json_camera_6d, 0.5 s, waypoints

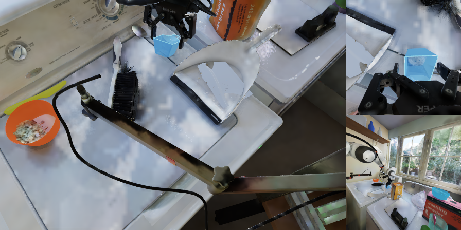R -18 -215 662, -11 65 75, -90 -38 20, 84. Camera 533, 0 -46 -89
{"arm": {"position": [-0.018, -0.215, 0.662], "rotation": [-0.414, 0.659, -0.628, -0.903, -0.381, 0.195], "gripper": 0.084}}

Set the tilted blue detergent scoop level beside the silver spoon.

{"arm": {"position": [-0.017, -0.215, 0.662], "rotation": [-0.414, 0.658, -0.629, -0.903, -0.382, 0.195], "gripper": 0.041}}
